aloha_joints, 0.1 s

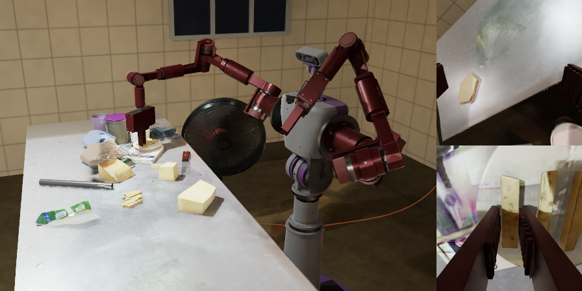R joints 33 41 -40 -65 115 86 61, 523 -597 57, 1 1 -100, -80 -60 -1, 14. L joints -35 51 -42 -111 -101 128 -35, 363 379 394, 65 1 -76, -48 -77 -42, 92. Base. Camera 1038 1417 789, -39 -86 -34, -91 41 0
[-0.608, 0.894, -0.730, -1.940, -1.760, 2.234, -0.605, 1.00, 0.568, 0.719, -0.705, -1.139, 2.011, 1.495, 1.071, 0.15, 0.000, 0.000, 0.000]

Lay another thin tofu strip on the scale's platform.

[-0.608, 0.894, -0.730, -1.940, -1.760, 2.234, -0.605, 1.00, 0.568, 0.719, -0.705, -1.139, 2.011, 1.495, 1.071, 0.28, 0.000, 0.000, 0.000]
